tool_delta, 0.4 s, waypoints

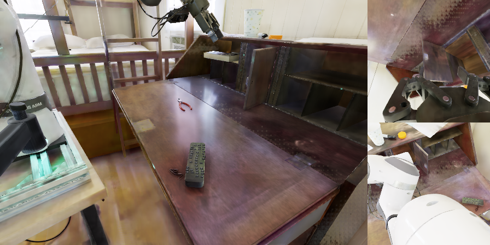R 133 40 752, 58 79 -22, 42 -6 91, 77. Camera 296, 0 47 88, 100 0 0

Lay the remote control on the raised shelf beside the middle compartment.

R540356539546504536493
